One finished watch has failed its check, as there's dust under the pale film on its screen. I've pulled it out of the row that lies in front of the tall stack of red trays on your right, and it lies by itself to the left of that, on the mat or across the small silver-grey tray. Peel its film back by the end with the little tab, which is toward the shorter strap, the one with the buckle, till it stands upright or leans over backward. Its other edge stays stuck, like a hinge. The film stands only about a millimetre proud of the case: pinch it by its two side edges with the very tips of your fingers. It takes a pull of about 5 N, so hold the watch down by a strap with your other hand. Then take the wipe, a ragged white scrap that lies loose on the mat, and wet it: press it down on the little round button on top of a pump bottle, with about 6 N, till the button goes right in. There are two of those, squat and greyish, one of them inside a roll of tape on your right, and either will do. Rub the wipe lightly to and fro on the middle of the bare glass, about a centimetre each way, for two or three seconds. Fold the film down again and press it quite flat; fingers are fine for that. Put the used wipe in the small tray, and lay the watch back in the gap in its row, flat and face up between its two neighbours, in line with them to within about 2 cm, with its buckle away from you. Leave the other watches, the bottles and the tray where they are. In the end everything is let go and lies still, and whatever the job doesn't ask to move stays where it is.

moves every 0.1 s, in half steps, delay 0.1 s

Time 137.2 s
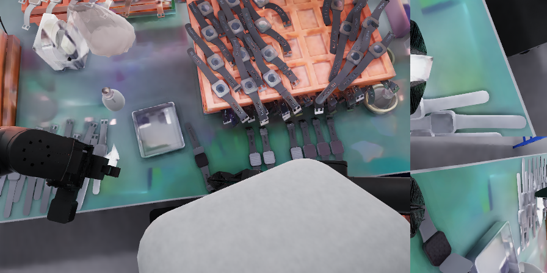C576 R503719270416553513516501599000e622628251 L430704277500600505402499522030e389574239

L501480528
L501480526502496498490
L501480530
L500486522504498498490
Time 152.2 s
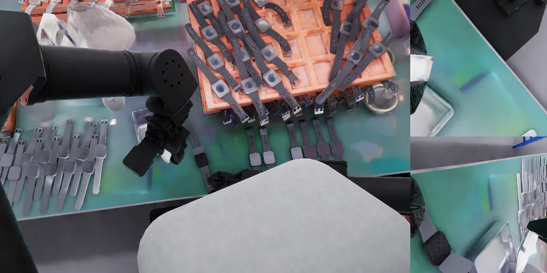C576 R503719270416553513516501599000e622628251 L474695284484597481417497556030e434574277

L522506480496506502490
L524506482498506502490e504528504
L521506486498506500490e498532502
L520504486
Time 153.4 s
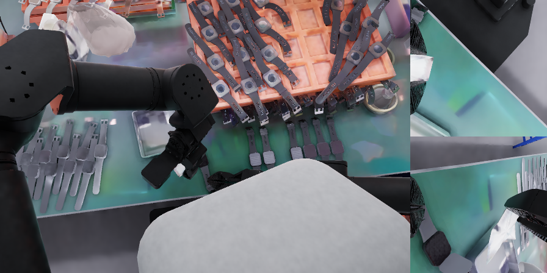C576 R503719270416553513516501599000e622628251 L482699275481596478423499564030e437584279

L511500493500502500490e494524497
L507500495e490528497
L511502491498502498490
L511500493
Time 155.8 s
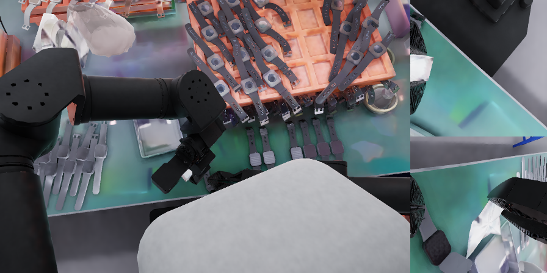C576 R503719270416553513516501599000e622628251 L486703272479595478425499566030e438595278

R502506500 L504528496e505538494
R502506500 L504530496e503542492
R504508500 L506532497
R504508500500502498500 L504526500
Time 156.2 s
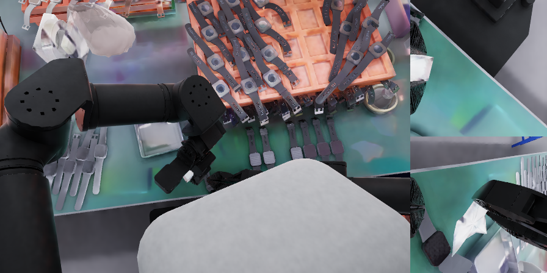C576 R502719270416552514517501599000e622629251 L486709273479595478425499566030e439601277

R504510500 L506524497
R504514500 L506524499
R506514501 L504520496e503530492
R508512501 L502516496e499530490
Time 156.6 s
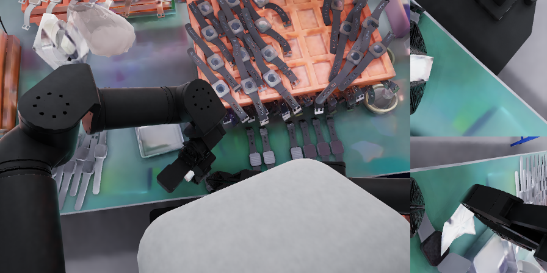C576 R502719270416552514517501599000e622629251 L487713273479595478425499567030e440604277

R510512501 L497510488
R510512501 L490504483
R508512501 L497502494
R508512501 L509504507
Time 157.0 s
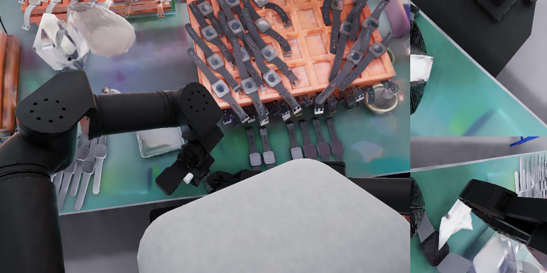C576 R502719270416552514517501599000e622629251 L486714271479595478425499566030e439607275

R508512501 L519504516
R508512501 L520502516e522518498
R508512501 L508502501e501520492
R508512501 L493504485
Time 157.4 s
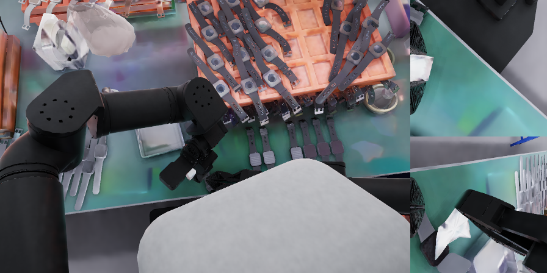C576 R502719270416552514517501599000e622629251 L488714274479595478425499567030e441608275

R508512501 L486504477
R508512499 L484504476
R508512501 L495504491
R508512501 L507504507
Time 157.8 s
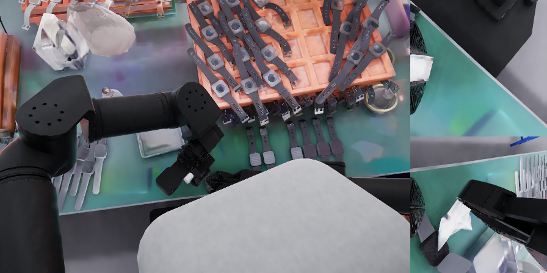C576 R502719270416552514517501599000e622629251 L486714271479595478425499566030e439609274

R508512501 L517504516
R508512499 L520504516e524516500
R508512499 L508504503e503518494
R508512501 L493504485
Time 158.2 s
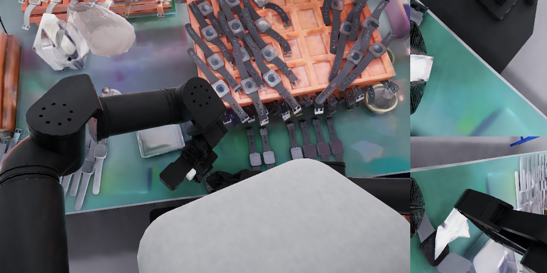C576 R502719270416552514517501599000e622629251 L488715274479595478425499566030e440610274

R508512501 L484502478
R508512499 L482504476
R508512499 L497504492
R508512501 L510504505
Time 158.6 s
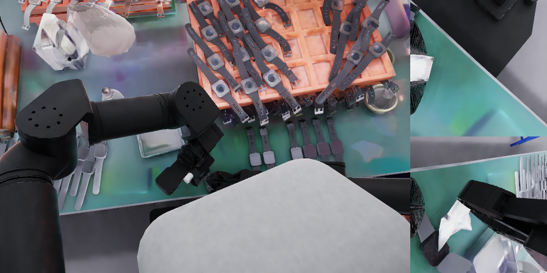C576 R502719270416552514517501599000e622629251 L486715272479595478425499566030e438611273

R508512501 L517504514
R508512499 L519504516
R508512499 L508502503e505514494
R508512501 L495502489e485516488
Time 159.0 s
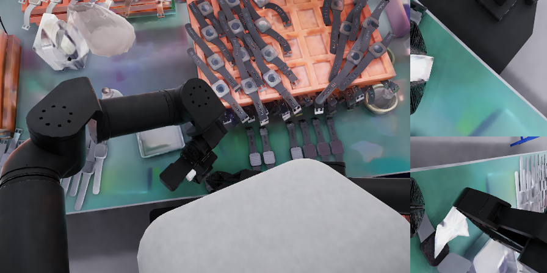C576 R502719270416552514517501599000e622629251 L488715274479595478425499566030e440612273

R508512501 L486504479
R508512501 L484504478
R508512499 L497504492
R508512499 L510504505
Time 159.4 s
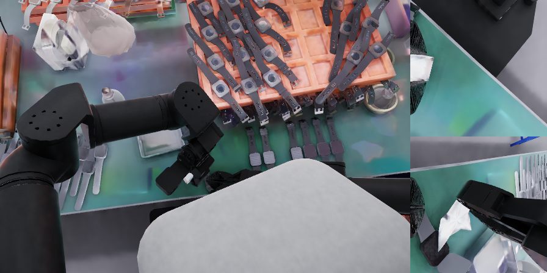C576 R502719270416552514517501599000e622629251 L486715272479595478425499566030e438613272

R508512501 L517502514
R508512501 L520502516
R508512499 L513492509
R508512499 L504484500
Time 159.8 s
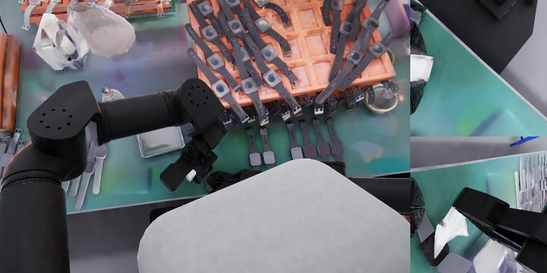C576 R502719270416552514517501599000e622629251 L489715274479595477425499566030e440613273

R508512501 L496480496
R508512501 L494482495e484500496
R508512499 L496490498e490506495
R508512499 L501490494
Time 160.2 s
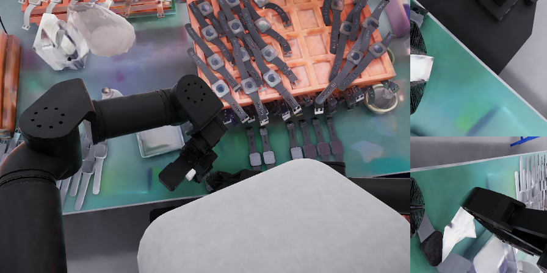C576 R502719270416552514517501599000e622629251 L488711274479595478425499566030e438612273

R508512501 L499488492
R508512501 L498488496
R508512499 L498488498
R508512499 L498488498
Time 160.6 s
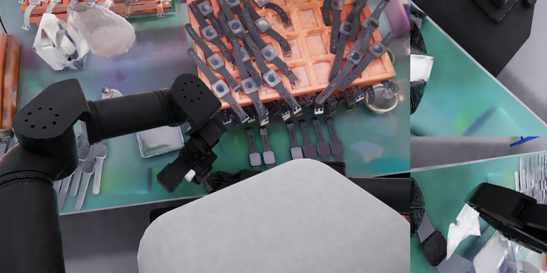C576 R502719270416552514517501599000e622629251 L488709273480595477425500566030e437611273

R508512501 L496490498
R508512501 L496492498
R508512499 L498494498
R508512499 L498494498
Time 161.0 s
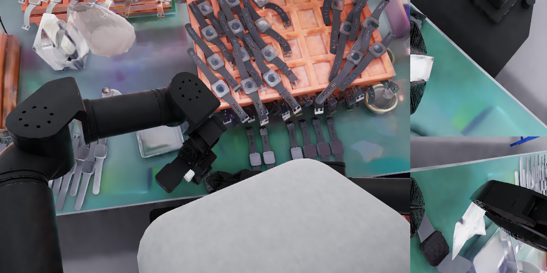C576 R502719270416552514517501599000e622629251 L487707272480595477425500566030e436610273

R508512501 L498494498
R508512501 L498492498
R508512499 L498492498e496508496
R508512499 L498494500e496508496
